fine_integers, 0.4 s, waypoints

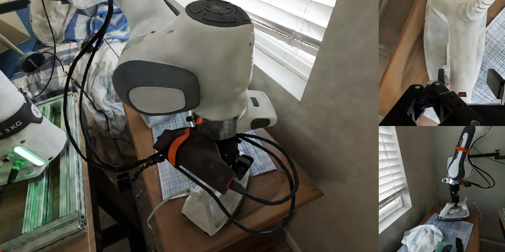R 388 -268 123, -1 3 -100, -46 89 3, 58. Camera 273 -488 551, 19 65 -74, 91 -40 -12
38825,-26753,12336,7363,-30513,-467,5829

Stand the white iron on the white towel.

39443,-27075,11252,7452,-30524,12,1843
